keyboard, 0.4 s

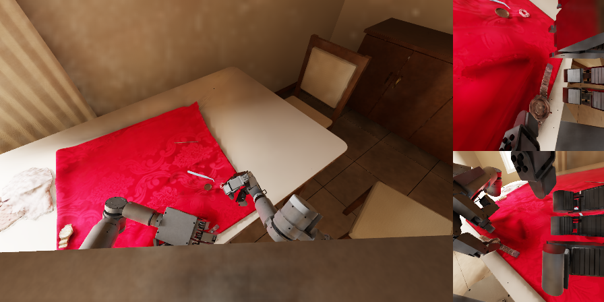R -16 653 329, -94 31 -12, -21 -82 -53, 7, tips -61 -82 122, -59 -92 116, -35 -108 115, -6 -90 64. L -118 726 186, 4 99 12, 99 -5 11, 56, tips -58 79 131, -67 141 126, -45 168 130, -11 105 32. Base. Camera 769, -1 78 62, 100 2 0

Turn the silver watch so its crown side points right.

R> z2 L> f2 z2
